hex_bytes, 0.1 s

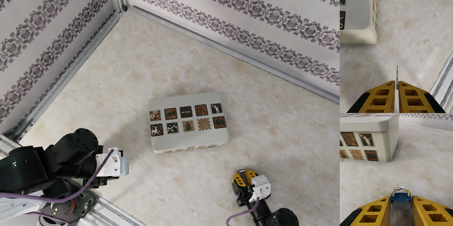R 238 734 54, -25 30 92, 96 0 27, 23. L -141 628 57, 59 81 0, 9 -6 -99, 1. Camera 752, 1 94 34, 100 -1 0

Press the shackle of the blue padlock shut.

800800800800800800D317F07FB7E27F97F37FBFFF
